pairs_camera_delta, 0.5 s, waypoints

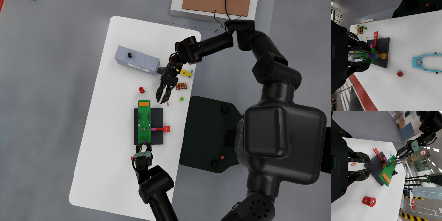R -31 -53 1129, -37 84 38, -79 -51 35, 15. L -118 179 1060, -8 -40 92, -99 15 -2, 21. Camera 1193, 1 -11 -99

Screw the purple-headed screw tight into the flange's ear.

R: position x=+0 y=+0 z=+0 rotation rx=+0.0 ry=+0.0 rz=+0.1 grip=+1 | L: position x=+6 y=-2 z=+0 rotation rx=+0.7 ry=-3.1 rz=-29.0 grip=+1
